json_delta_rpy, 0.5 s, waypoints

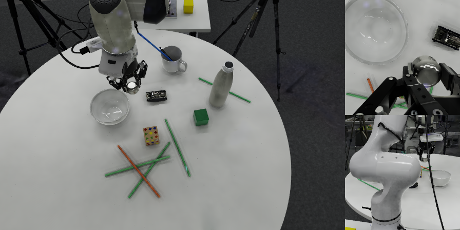R 644 -48 181, 0 -1 -100, -51 86 0, 43. Camera 1081 95 828, -45 0 -89, 1 100 -1

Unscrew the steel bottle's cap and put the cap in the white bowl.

{"arm": {"position": {"x": 14.4, "y": -96.1, "z": -61.8}, "rotation": {"roll": 0.0, "pitch": -0.1, "yaw": 0.1}, "grip": 0.28}}
